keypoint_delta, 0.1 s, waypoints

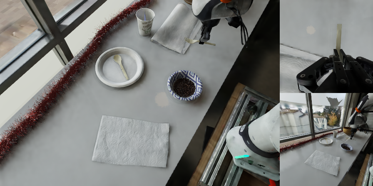R 289 673 607, 2 100 -2, -20 -2 -98, 10. Camera 735, 0 90 44, 100 0 0

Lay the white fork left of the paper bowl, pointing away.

R454490457495499497498500516
